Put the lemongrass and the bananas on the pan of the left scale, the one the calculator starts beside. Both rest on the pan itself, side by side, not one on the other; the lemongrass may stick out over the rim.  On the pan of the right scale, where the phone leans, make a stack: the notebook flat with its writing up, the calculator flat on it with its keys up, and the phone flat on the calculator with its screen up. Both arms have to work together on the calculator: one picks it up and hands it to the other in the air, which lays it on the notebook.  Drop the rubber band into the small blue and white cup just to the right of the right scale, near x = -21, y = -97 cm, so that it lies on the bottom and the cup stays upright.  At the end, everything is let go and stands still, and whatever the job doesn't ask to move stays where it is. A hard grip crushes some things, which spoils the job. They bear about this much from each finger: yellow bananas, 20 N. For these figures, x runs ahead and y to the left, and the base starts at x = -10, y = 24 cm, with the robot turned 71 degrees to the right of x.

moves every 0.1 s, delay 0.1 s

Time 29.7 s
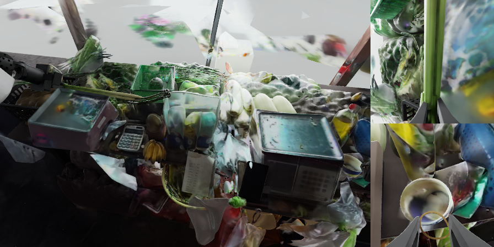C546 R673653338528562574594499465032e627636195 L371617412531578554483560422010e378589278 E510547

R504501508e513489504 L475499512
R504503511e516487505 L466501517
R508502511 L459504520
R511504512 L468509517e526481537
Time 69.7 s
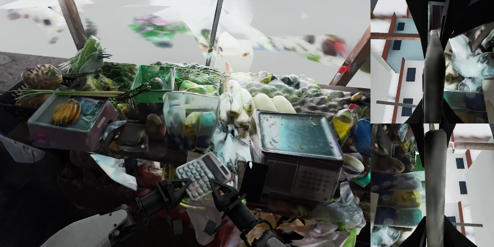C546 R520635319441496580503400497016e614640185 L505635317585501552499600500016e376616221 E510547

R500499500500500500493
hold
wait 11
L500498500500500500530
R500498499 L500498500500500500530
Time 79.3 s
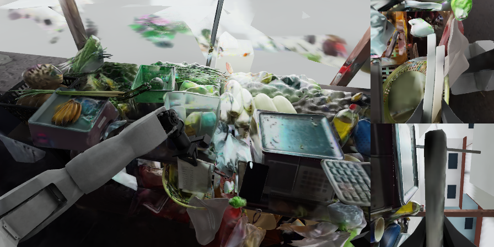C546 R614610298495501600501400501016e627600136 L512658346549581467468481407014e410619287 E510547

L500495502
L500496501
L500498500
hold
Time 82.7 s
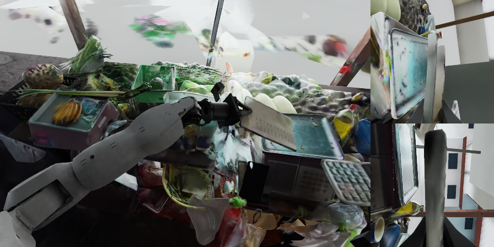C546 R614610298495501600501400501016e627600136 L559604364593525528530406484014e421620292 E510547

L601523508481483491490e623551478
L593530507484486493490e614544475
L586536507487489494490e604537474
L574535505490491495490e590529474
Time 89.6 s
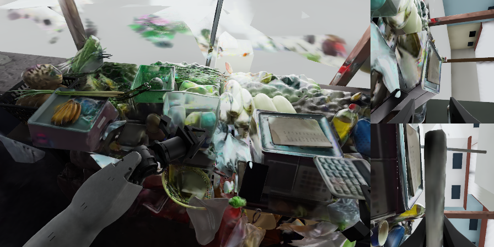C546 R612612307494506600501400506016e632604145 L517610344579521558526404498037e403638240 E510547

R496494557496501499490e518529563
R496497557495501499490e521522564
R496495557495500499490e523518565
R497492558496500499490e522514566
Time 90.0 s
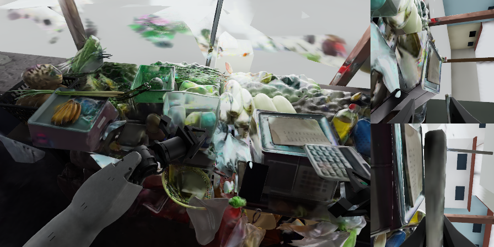C546 R611612320495510599501401510016e637611160 L517610344579521558527404498037e403638240 E510547

R497493556496500499490e519513565
R497494555495500499490e517511564
R499493545497501499490e513508552
R499493545497501499490e511508552
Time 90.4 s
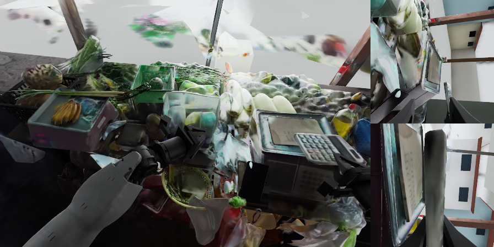C546 R610613330494514599501401514016e640615172 L517610344579521558527404498037e403638240 E510547

R499492546497501498490e508508552
R499493545497501499490e505509552
R499494543497501499490e502509549
R499494545497501499490e499510550
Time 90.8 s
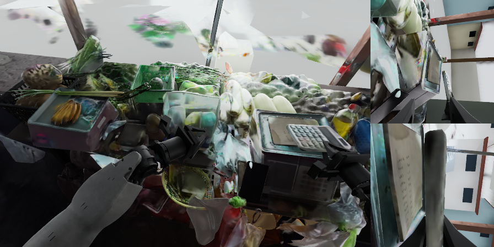C546 R608614341494518598501402518016e642618185 L517610344579521558527404498037e403638240 E510547

R499494541497501499490e497509546
R499500538e494511540
R499506535499500500490e491511535
R499512526
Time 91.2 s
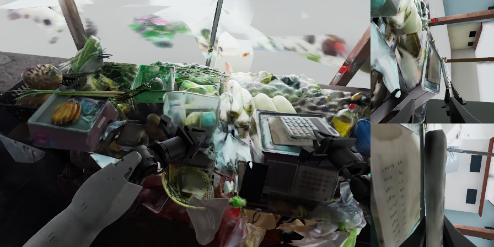C546 R607616355494522597500402522016e640622198 L517610344579521558527404498037e403638240 E510547

R501517518
R500514511498501500490
R499511508494500500490
R499502505491500499514
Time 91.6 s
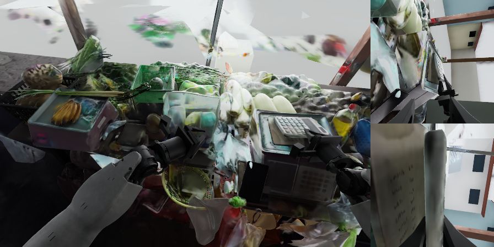C546 R607622359495524597500403524016e639624203 L517610344579521558527404498037e403638240 E510547

R501500504489500499505
R502500502488500499515
R501498502488500499509
R500497502490501499512
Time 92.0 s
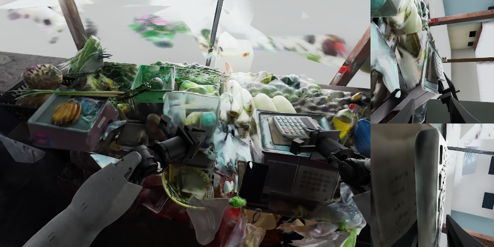C546 R607623360495540591499409540031e641622208 L517610344579521558527404498037e403638240 E510547

R500495502494500499507
R499497501497500500500
hold
R499502499
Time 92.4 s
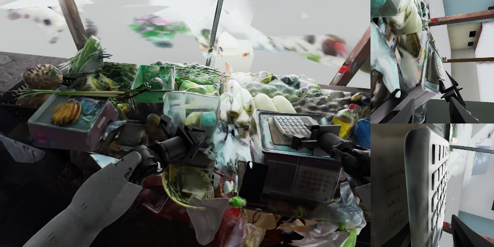C546 R608622361495545589499411545038e642620211 L517610344579521558527404498037e403638240 E510547

R499502499
R499502499
hold
hold
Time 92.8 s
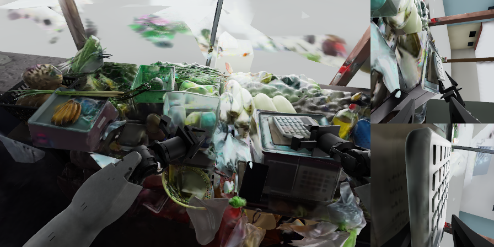C546 R607622360495546589498411546038e642620211 L517610344579521558527404498037e403638240 E510547

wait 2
R500498495
R501497489
R501496482
R502497478
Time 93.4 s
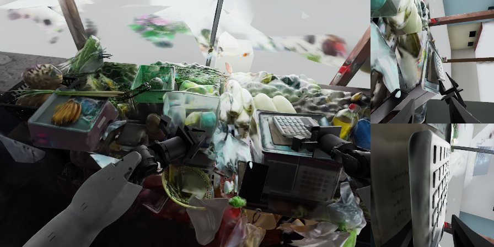C546 R607621357495546589499411546038e643619207 L517610344579521558527404498037e403638240 E510547

R500497474502500500500
R498496471505500500500
R494499471507499501500
R491503472508498502500
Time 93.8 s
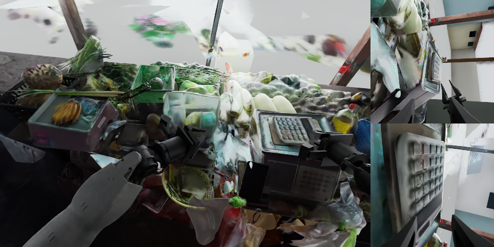C546 R607617348495537593499407537038e645616197 L517610344579521558527404498037e403638240 E510547

R492505479505499502500
R491504479506499502500
R491499477509499503500
R494499481507499502500
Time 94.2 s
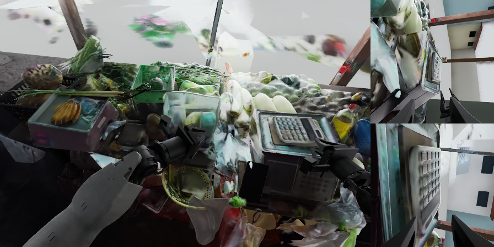C546 R605615340493524597502403524038e643616186 L517610344579521558527404498037e403638240 E510547

R489507478506499504500
R489502475510500505500
R486499470513500506500
R486506470510499505500
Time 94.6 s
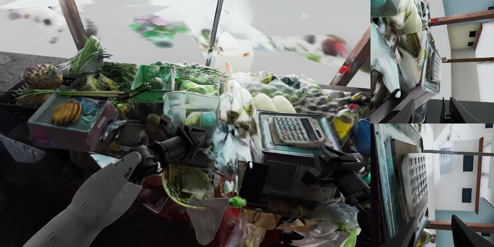C546 R601615332492509599507401509038e637619175 L517610344579521558527404498037e403638240 E510547

R481511470510500510505
R486508480507501509505
R482510477509501513500
R486506483508501510500
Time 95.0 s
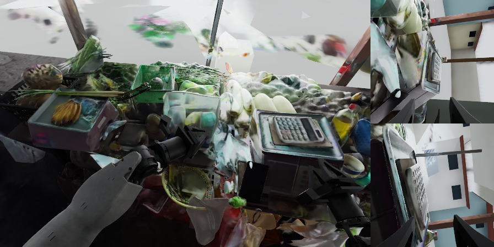C546 R594616323492493599520402495042e627624164 L517610344579521558527404498037e403638240 E510547

R483514483507502514514
R484516488504501512514
R482517486506503516507
R486513489505502513500
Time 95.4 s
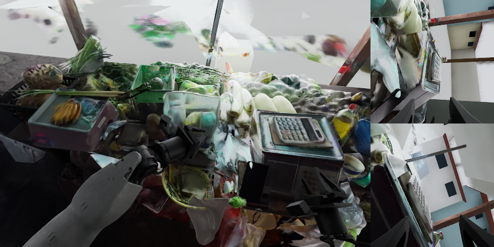C546 R587621316498479598538409482056e613630158 L517610344579521558527404498037e403638240 E510547

R480520489504502517513
R483518492503502515513
R480521491504503519508
R483517492504502516500
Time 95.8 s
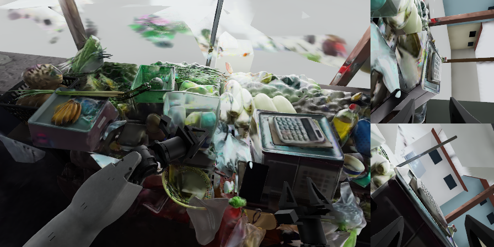C546 R580626313504474596555420476068e601635155 L517610344579521558527404498037e403638240 E510547

R478524492504502520513
R485517494502502515513
R480524493503503520507
R475529493504502527510
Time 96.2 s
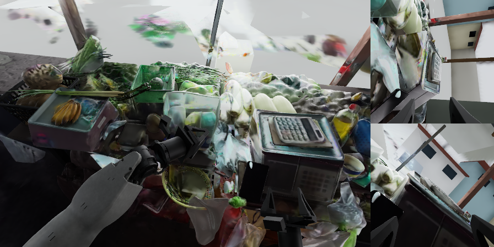C546 R573633311513470594572438470081e586639154 L517610344579521558527404498037e403638240 E510547

R472538495502501532509
R474539501499499531505
R482534504498499529500
R488533508495498527500
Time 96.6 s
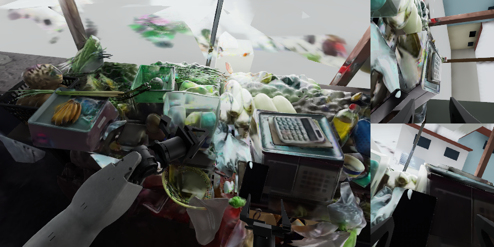C546 R564649310527479594592477469089e571642154 L517610344579521558527404498037e403638240 E510547

R488533512494496527500
R491524510496496521500
R494518508497497515500
R496508503499498507500
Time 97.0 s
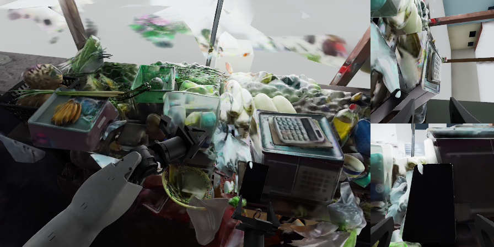C546 R560660314526494596597505475089e566643156 L517610344579521558527404498037e403638240 E510547

R499503500
hold
hold
hold
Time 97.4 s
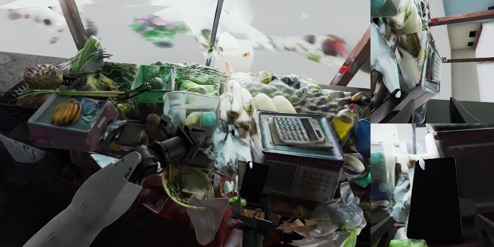C546 R560661314525494597597507475089e565644157 L517610344579521558527404498037e403638240 E510547

R501500506499502500500
R503500513498503500500
R503498519498503501500
R506496522499503501500
R507497520
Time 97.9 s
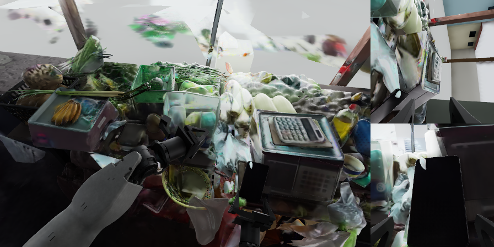C546 R560661320528496596596506473089e563646162 L517610344579521558527404498037e403638240 E510547

R506497518499502500500
R505498516
R506498515
R506499512
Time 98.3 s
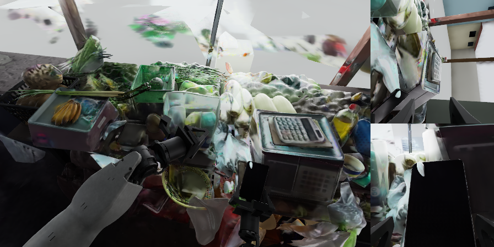C546 R562660326529496596596506472090e562648167 L517610344579521558527404498037e403638240 E510547

R506500510
R504502505499500500491
R504502502499501500491
R504503501499501500482
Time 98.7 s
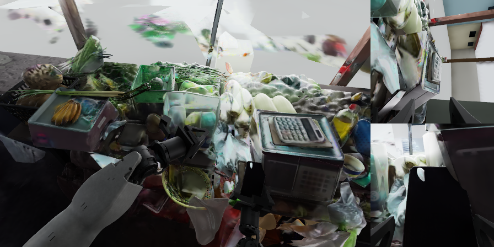C546 R562659329528495596596507472081e562649170 L517610344579521558527404498037e403638240 E510547

R504504500498501500482
R505505499498501500482
R507507499497502499482
R508506499498502499482
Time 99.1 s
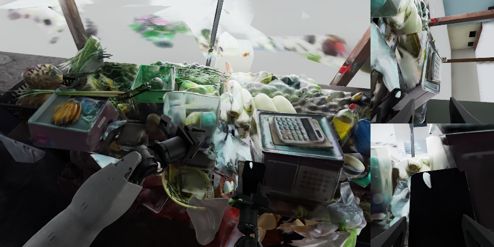C546 R559657330526495596596508475053e561649171 L517610344579521558527404498037e403638240 E510547

R512506498498503499482
R514507497498504499482
R516507496498505499482
R514508496497504499482
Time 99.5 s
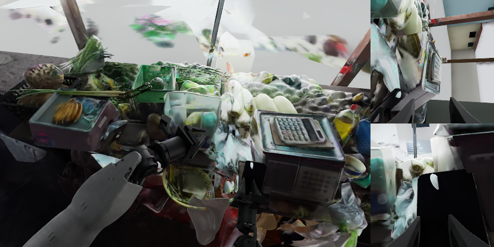C546 R561657330527494596596507473024e561649171 L517610344579521558527404498037e403638240 E510547

R506507498497502500485
R507507498498502501488
R508506498498503501492
R512507497498504501500
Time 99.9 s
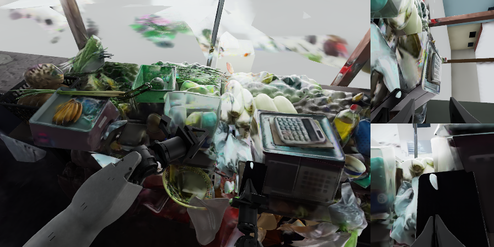C546 R559657330525494597597507475000e561649171 L517610344579521558527404498037e403638240 E510547

R510505497498504500500e502498499
R510505498498503500500
R509505498498503500500
R507500495498503501500
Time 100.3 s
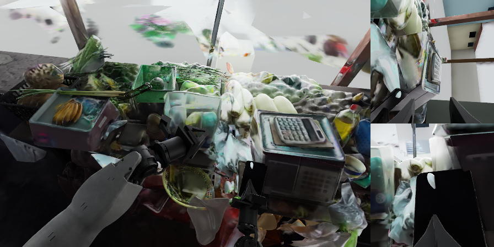C546 R560657330526494596596507474000e561649170 L517610344579521558527404498037e403638240 E510547

R506497491498503501500
R504489486
R498480484
R495466484502497500500
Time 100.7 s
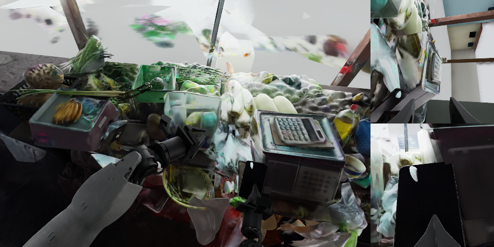C546 R566659324533500594594505467000e562647166 L517610344579521558527404498037e403638240 E510547

R495455486504496500500
R499450486505496501500
R502451486504496501500
R498458489504496500500
